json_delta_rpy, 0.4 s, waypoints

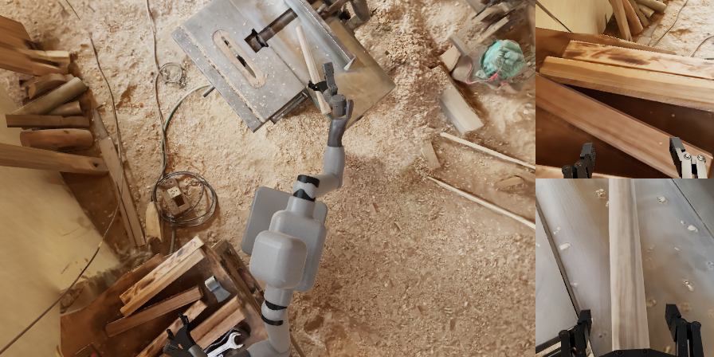R 40 -766 54, 40 -61 -68, -84 -54 -1, 72. L 363 438 185, 76 -32 -57, -37 -93 2, 72. Camera 131 -154 1514, 1 -6 -100, -97 -26 0

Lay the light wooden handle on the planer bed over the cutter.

{"right": {"position": {"x": -1.5, "y": 0.6, "z": -40.3}, "rotation": {"roll": 0.8, "pitch": 0.7, "yaw": 0.0}}}
